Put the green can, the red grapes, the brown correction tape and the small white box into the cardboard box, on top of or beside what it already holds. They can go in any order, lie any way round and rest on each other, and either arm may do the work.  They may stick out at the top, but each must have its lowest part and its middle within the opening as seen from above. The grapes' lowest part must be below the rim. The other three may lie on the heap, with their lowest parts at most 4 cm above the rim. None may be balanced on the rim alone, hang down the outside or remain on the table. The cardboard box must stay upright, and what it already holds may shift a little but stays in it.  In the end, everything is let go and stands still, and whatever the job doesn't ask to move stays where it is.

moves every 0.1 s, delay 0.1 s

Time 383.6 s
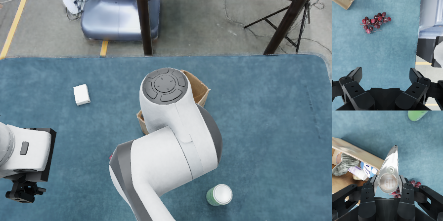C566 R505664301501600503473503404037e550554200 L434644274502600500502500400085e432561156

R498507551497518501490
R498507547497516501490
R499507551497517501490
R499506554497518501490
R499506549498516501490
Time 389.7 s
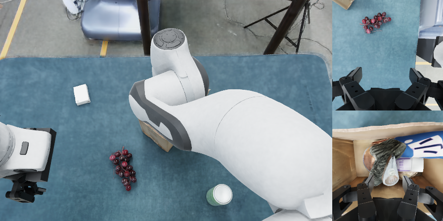C566 R506685340502600502434503425052e546570238 L434644274502600500502500400085e432561156

R519460453498500502533
R522476445497500502532
R518491452497499503520
R518499451497499503508
R518503451497499504500
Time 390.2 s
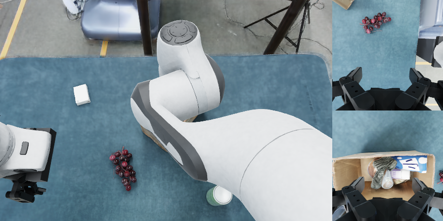C566 R514672327504600502434504425084e549560224 L434644274502600500502500400085e432561156

R520505449498500504500
R516504458499500504500
R517504457500500504500
R518505455500500504500
R520506451500500503500
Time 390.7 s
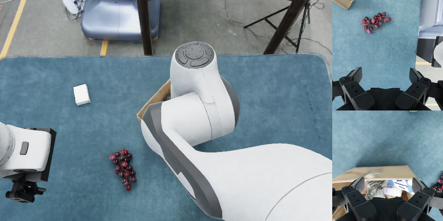C566 R520674314503600500434502425084e551556213 L434644274502600500502500400085e432561156

R517505459500500503500
R518505458500500503500
R519505457501500504500
R521507453501500504500
R518505460501500504500
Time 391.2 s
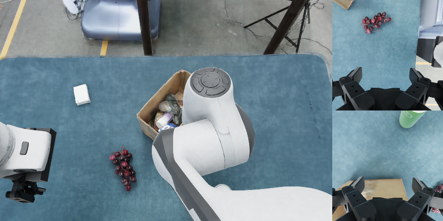C566 R527676300503600500434502425084e553554201 L434644274502600500502500400085e432561156

R519505458501500503500
R519505457501500503500
R521506453501500503500
R517505461501500503500
R518504460501500503500
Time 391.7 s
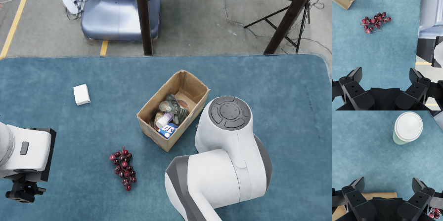C566 R535678287503600499434502425084e554553189 L434644274502600500502500400085e432561156

R518504460501500504500
R519505460501500504500
R518505462502500503500
R512503472502500503500
R509502476502500503500
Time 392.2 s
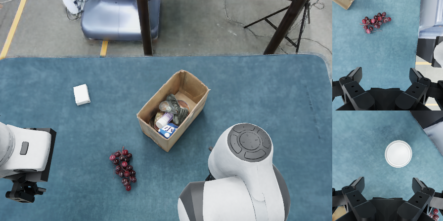C566 R541680275503600499434501425084e556553178 L434644274502600500502500400085e432561156

R508502480502500503500
R508503482501500503500
R507503483501500503500
R506503484501500503500
R506502485501500503500
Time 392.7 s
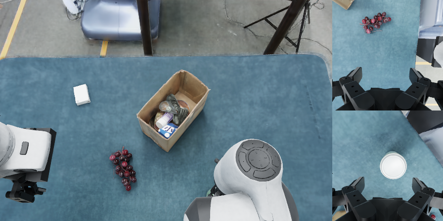C566 R543680270503600499434502425084e557555171 L434644274502600500502500400085e432561156

R506502485501501503500
R506501486501501504500
R505501487501500503500
R504501489501500503500
R502501491501500503500
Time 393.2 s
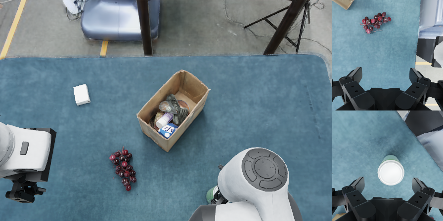C566 R545681267503600500434502425084e557556167 L434644274502600500502500400085e432561156

R501501493501500503500
R501501494500500503500
R501501495500500503500
R501501495500500503500
R501501495
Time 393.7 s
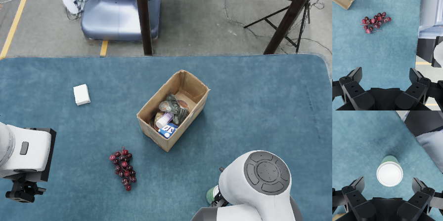C566 R545681266502600500434501425084e557556166 L434644274502600500502500400085e432561156

R501500496
R500499498
hold
hold
hold
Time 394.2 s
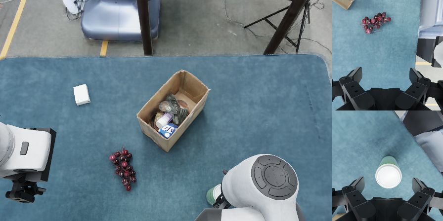C566 R546681265500600501434501425084e557557164 L434644274502600500502500400085e432561156

hold
hold
hold
hold
hold
